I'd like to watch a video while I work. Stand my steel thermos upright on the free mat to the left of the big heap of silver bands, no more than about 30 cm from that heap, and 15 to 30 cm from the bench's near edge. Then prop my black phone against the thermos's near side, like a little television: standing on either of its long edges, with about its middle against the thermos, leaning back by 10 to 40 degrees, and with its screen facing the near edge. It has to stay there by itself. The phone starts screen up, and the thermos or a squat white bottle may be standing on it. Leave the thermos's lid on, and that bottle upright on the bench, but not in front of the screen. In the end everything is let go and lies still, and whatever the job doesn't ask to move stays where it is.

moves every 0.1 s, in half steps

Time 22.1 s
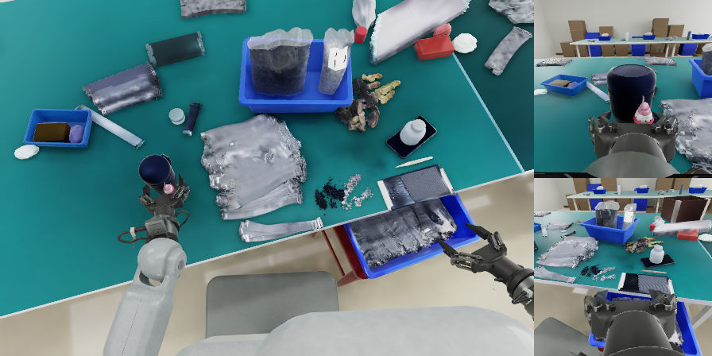C568 R614714302463560571590503544090e586693176 L424732346477543587597500525089e418701193

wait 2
L504492480
L509482463
L513470447
L515464439
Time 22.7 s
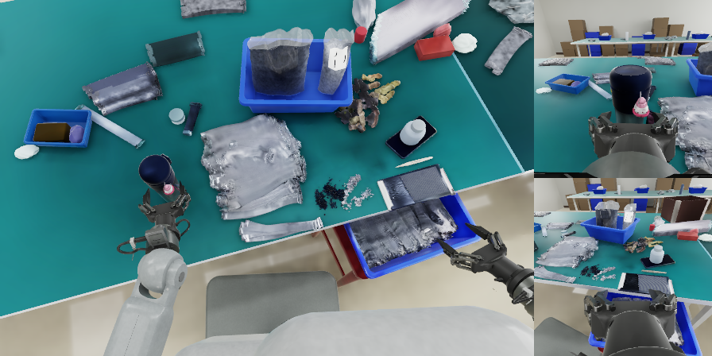C568 R614714302463560571590503544090e586693176 L426729337477544587597500525089e417697186

L515468443e480466452
L499466444e466454451
L487464443502504500500
L479464440
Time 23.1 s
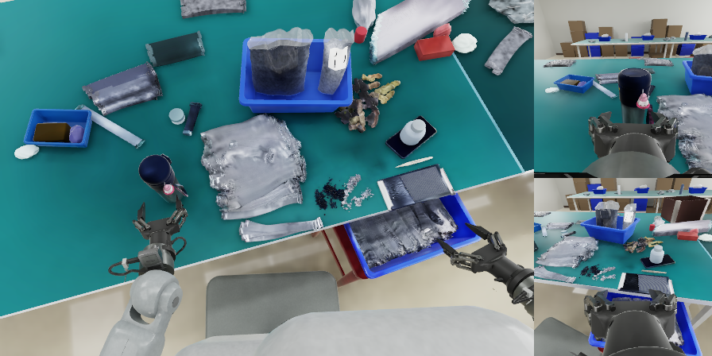C568 R614714302463560571590503544090e586693176 L425723325478544587597500524089e412688175

L462472453500504500500
L445476463500506500500
L430476468
L458484478502502502500
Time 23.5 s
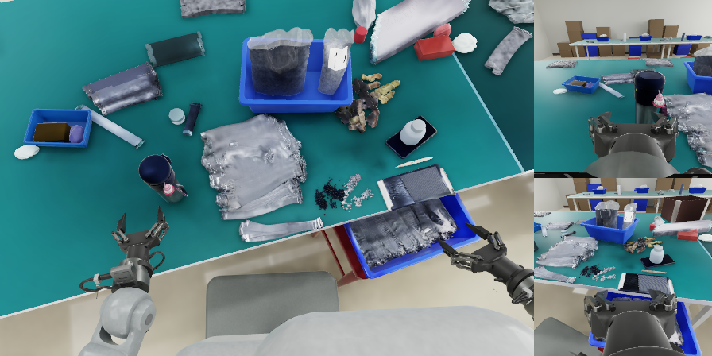C568 R614714302463560571590503544090e586693176 L416719318481544588598500521089e406675165

L460486479502504502500
L448484474500506500500
L430482468500504502500
L454486480
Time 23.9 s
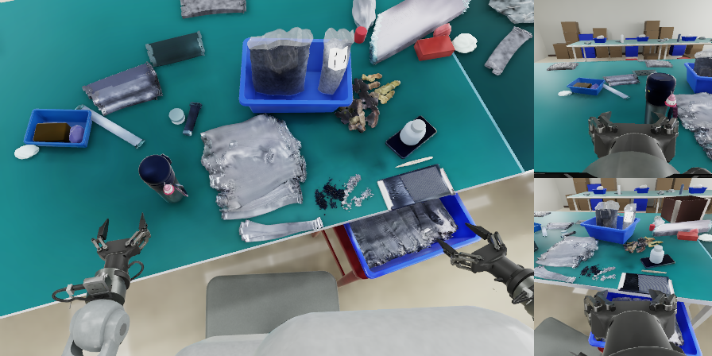C568 R614714302463560571590503544090e586693176 L406716312484544589598500518089e404665158

L457490482500502502500
L459488483
L452488480500502502500
L463490483
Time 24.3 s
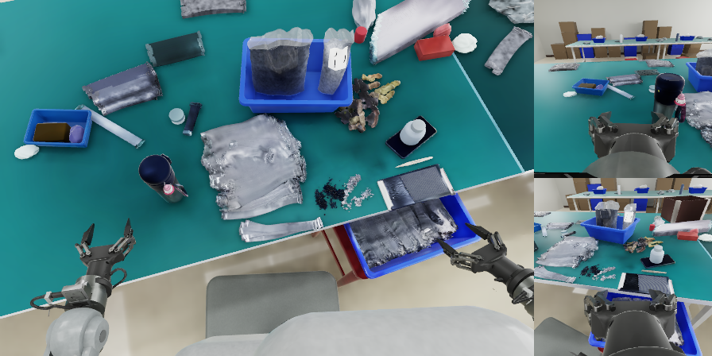C568 R614714302463560571590503544090e586693176 L399715309486544589599500515089e405659155

L471492488502502500500
L479494490
L479494492
L482494495
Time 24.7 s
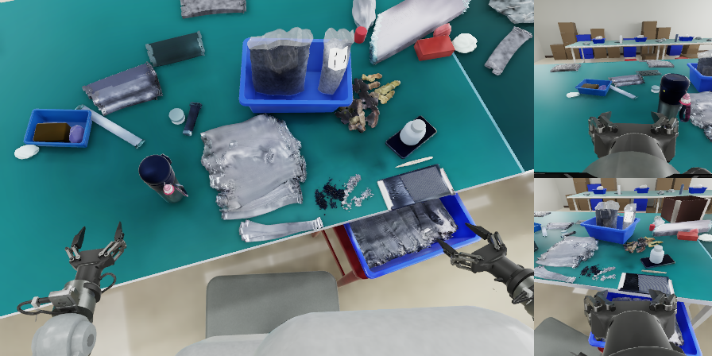C568 R614714302463560571590503544090e586693176 L395714307487543589599500514089e405657153

L486494495500502502500
L488496495
L488494497
L490494497
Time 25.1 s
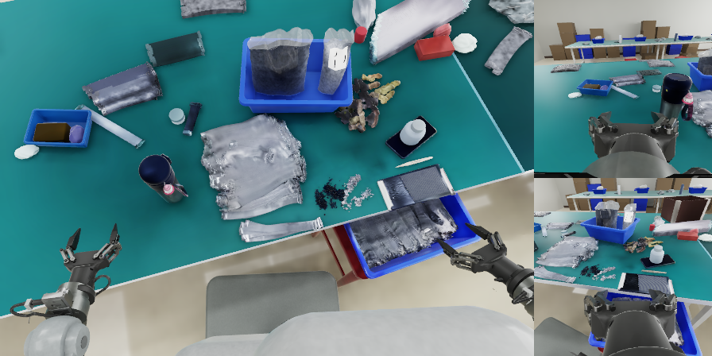C568 R614714302463560571590503544090e586693176 L392713306488544589599501513089e405655152

L490496497
L494498498
L496498500
L500496502
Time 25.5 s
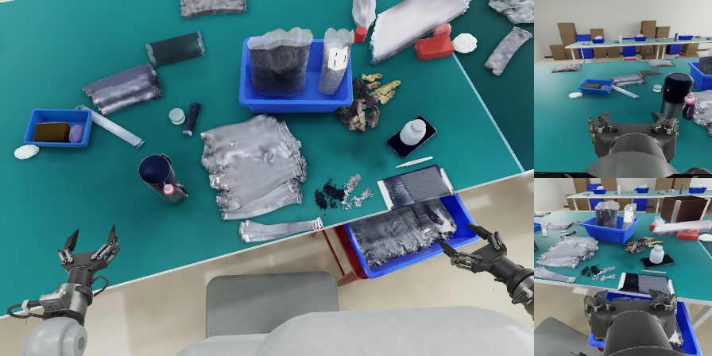C568 R614714302463560571590503544090e587693176 L391713305487544589599501513089e406655152

L500496502
L500496502
L500496502
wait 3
R502498504e504498500
R503490512502498498500e514494501
R506480525506498499500e528488500
R507472537508496499500e542480502
R508464549510496497500e558474505
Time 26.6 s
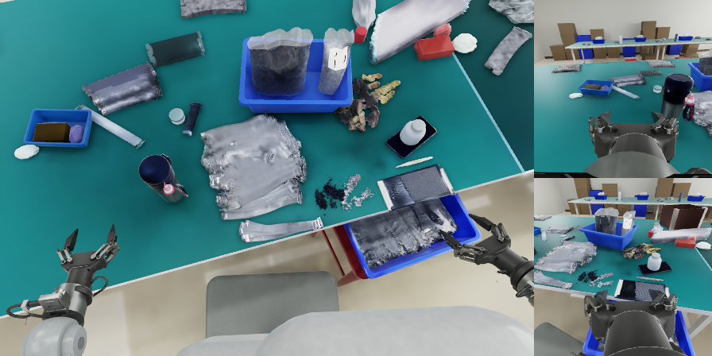C568 R615709308463556574589500545090e593690177 L391713305487543589599501514089e406655152

R507456559510494497500e570466508
R504452567510494499500e581456513
R504448575510494499500e589448520
R497450580510494501500e594440526
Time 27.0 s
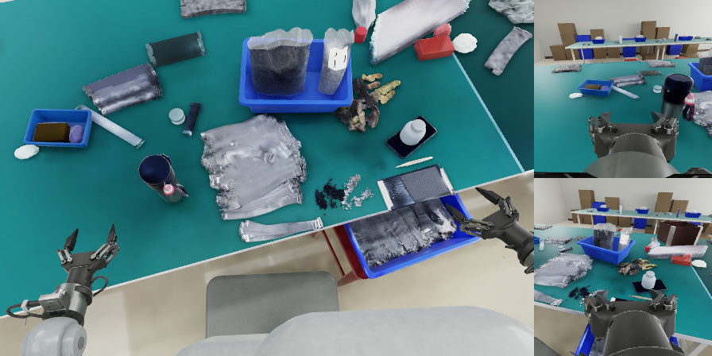C568 R616699321461550578589497546090e606684179 L391713305487543589599501513089e405655152

R493450586508496503500e595432534
R489458587504498504500e597424542
R484464589499498506500e596416552
R480476591495500508500e591410562
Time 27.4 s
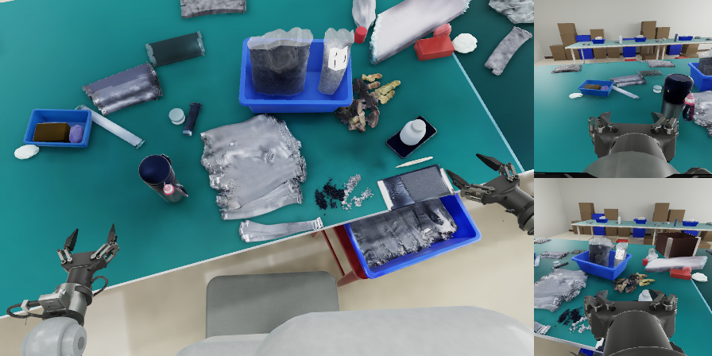C568 R615688341459543581589500545090e626667188 L391713305487543589599501513089e405655152

R480488591494504505500e584406571
R480504589490506505500e574404578
R481520585484508505500e565404588
R483534579480512504500e554404597
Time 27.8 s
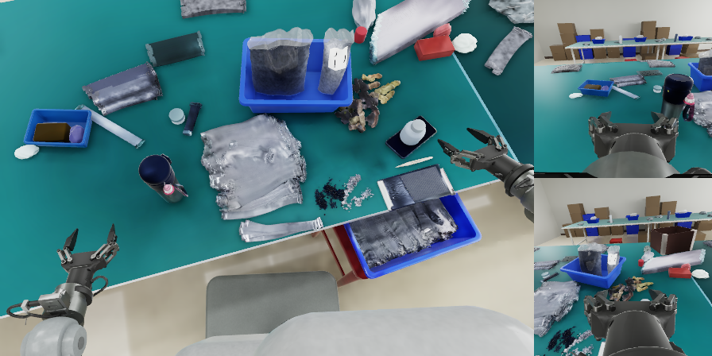C568 R613688359463546580592509537090e640649204 L391713305487543589599501513089e405655152

R484546573478514502500e544406600
R489562563476514498500e531410605
R494570552474516496500e519414606
R499576540472518494500e509422605
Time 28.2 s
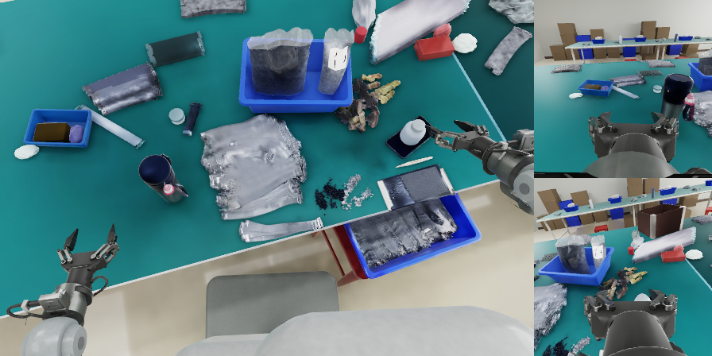C568 R613700372473559576596515522090e646633223 L391713305487543589599501513089e405655152

R499580530471518490500e499430604
R502578520473516488500e492438600
R501572510475514488500e486444593
R511558507477514486500e481452583
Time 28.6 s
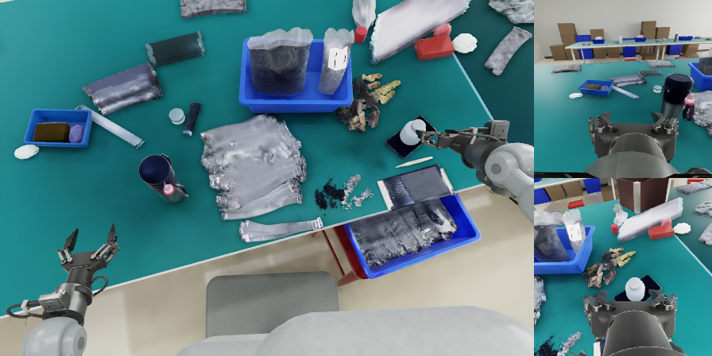C568 R615715375488574566599511506090e644621241 L391713305487543589599501513089e405655152

R509546507481514486500e480460575
R510548497483512489500e479470562
R507540493485508489500e482476551
R508528495489506491500e485484537
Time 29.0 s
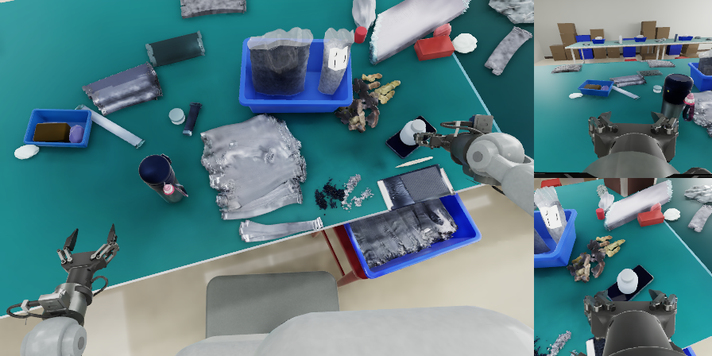C568 R618723375499581559600504496090e641615252 L391713305487543589599501513089e405655152

R502516496494502496500e490490523
R502508496e495496510
R502502500
hold
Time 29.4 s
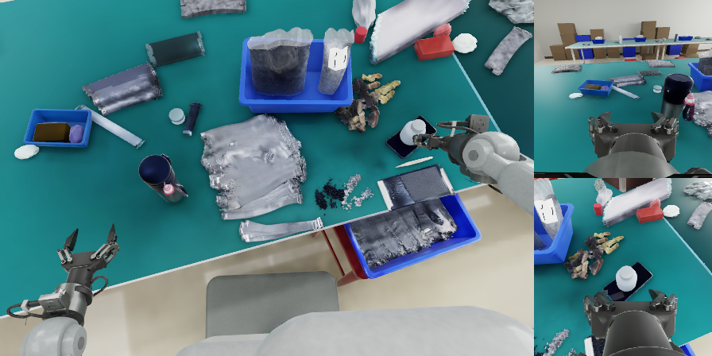C568 R618725374500582557600503496090e640614254 L391713305487543589599501513089e405655152

hold
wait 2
R501514510
R500528518
R502546526
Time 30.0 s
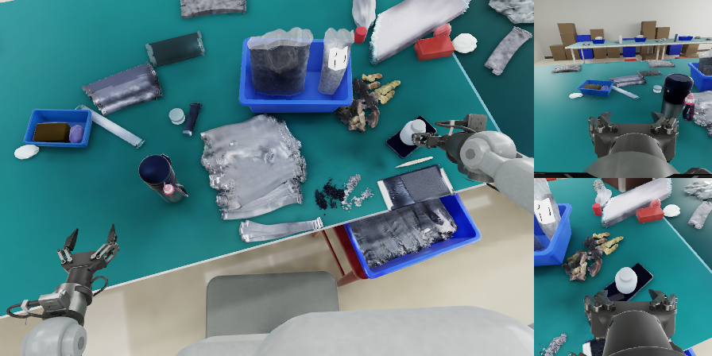C568 R618728377500582558600503495090e638614259 L391713305487543589599501513089e405655152

R499554534
R499560540
R499564540
R500546526
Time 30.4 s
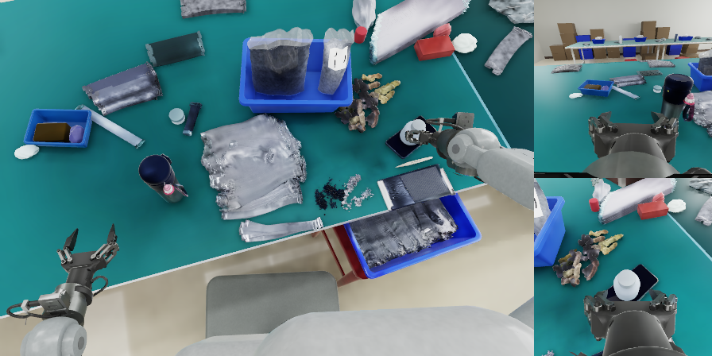C568 R619738385500582557600503495090e632616271 L391713305487543589599501513089e405655152

R498544524
R497548534
R498536522
R497530516
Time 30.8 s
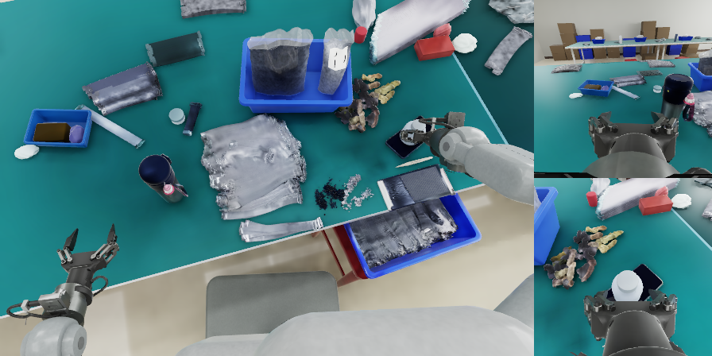C568 R619746390500582557600503496090e627620278 L391713305487543589599501513089e405655152

R498528520
R496526518
R497520512
R498510506500500500460
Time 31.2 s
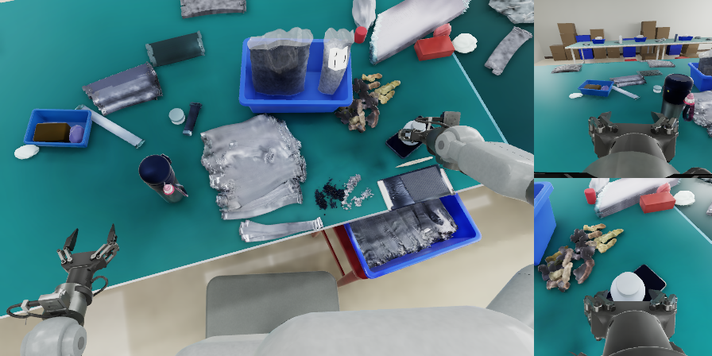C568 R619750393501582557600502496085e624623282 L391713305487543589599501513089e405655152

R498504502500500500460
R498500502500500500460
R500500500500500500460
R500500500500502500460
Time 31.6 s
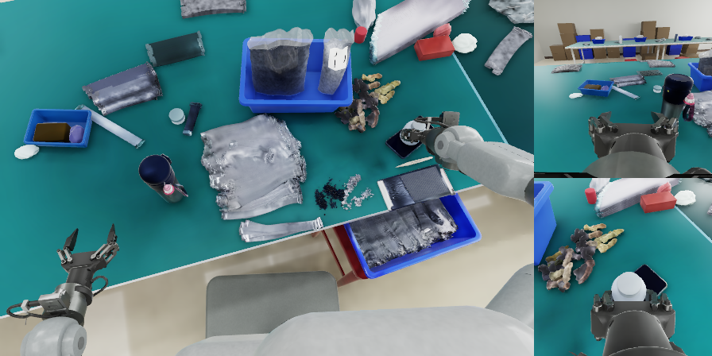C568 R618750393500582557600503496065e624623282 L391713305487543589599501513089e405655152

R500500500500502500460
R500494500
R502488500
R504478500
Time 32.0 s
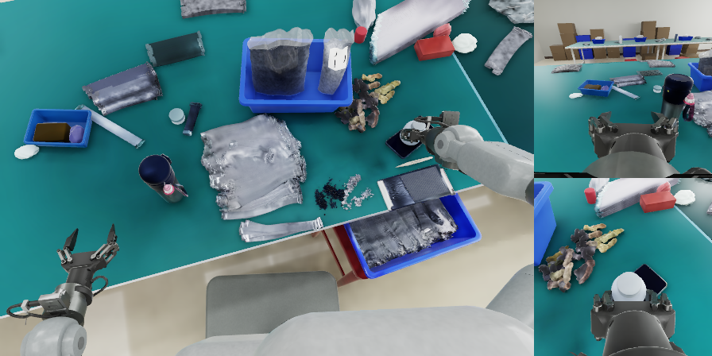C568 R618749392500582557600503495065e624622282 L391713305487543589599501513089e405655152

R508468503
R508468501
R508468501
R506480501
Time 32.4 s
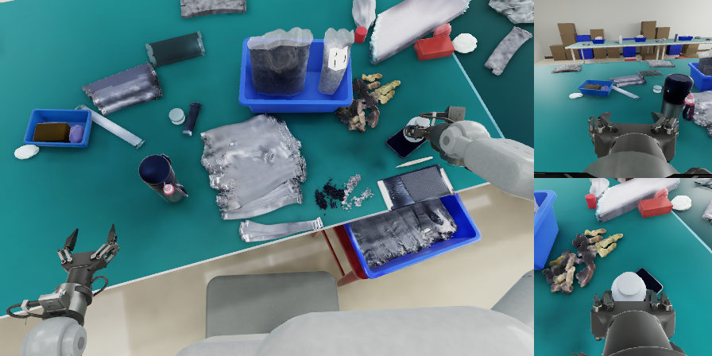C568 R619744393501582557600503495065e626620279 L391713305487543589599501513089e405655152

R504490502
hold
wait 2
R514498497500504500490
R524500496500510500490
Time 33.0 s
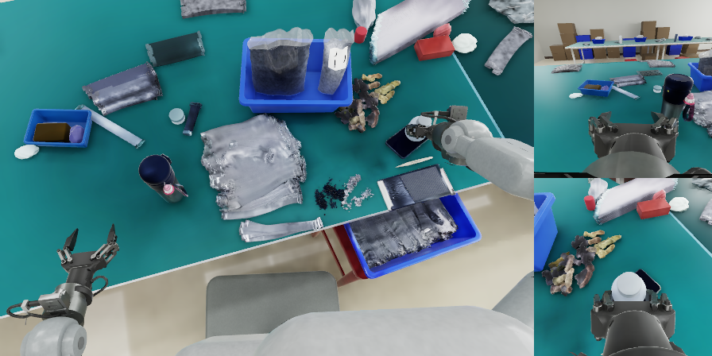C568 R621743392502582557600502493065e626620279 L391713305487543589599501513089e405655152

R539502495500518500490
R547502496500522500490
R559502495500528500490
R567502494500532500490
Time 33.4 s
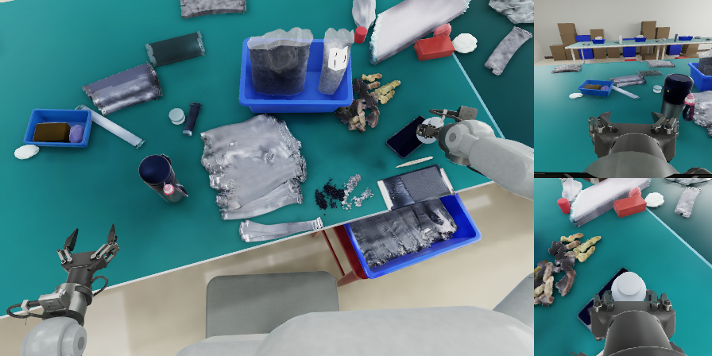C568 R632744391512583555597502476065e627621278 L391713305487543589599501513089e405655152

R571502492502534500490
R573502492502534500490
R551502492500524500490
R551502494500524500490
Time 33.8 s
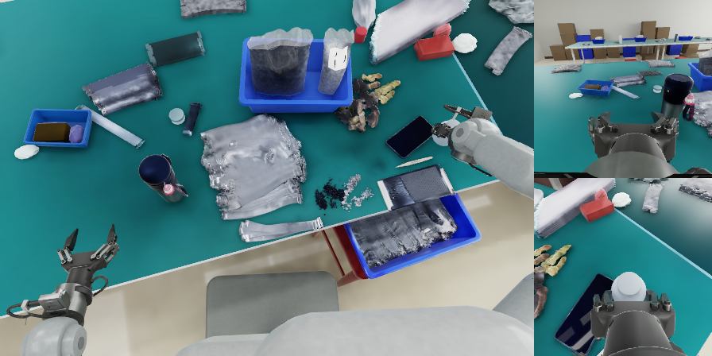C568 R645744388524582551590502456065e627622278 L391713305487543589599501513089e405655152

R561502495502530500490
R548502498502522500490
R540502497500520500490
R543502496500522500490
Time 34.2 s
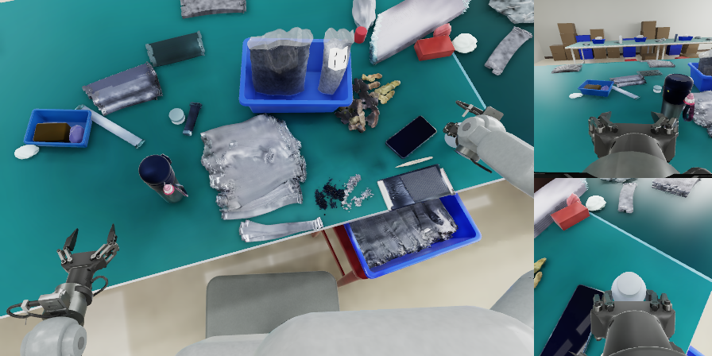C568 R656745386532582547581502441065e626625279 L391713305487543589599501513089e405655152

R536502499500516500490
R524512500500512500490
R518520500500510500490
R514522499500508500490e498530502
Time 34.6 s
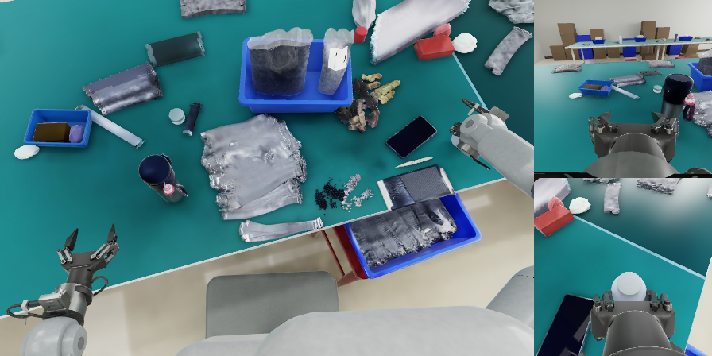C568 R661747386536582544575502434065e625627281 L391713305487543589599501513089e405655152

R510518501502506500490e502530496
R504518498
R506516497
R504512500
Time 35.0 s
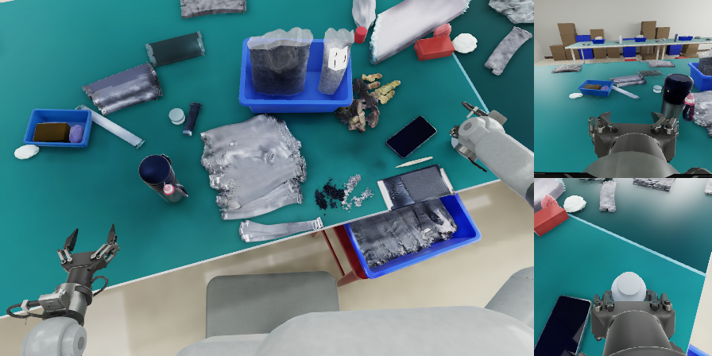C568 R663750385537582543574502433065e625631280 L391713305487543589599501513089e405655152

R500510504
R496510504
R498508504e500518496
R498506504e502518494
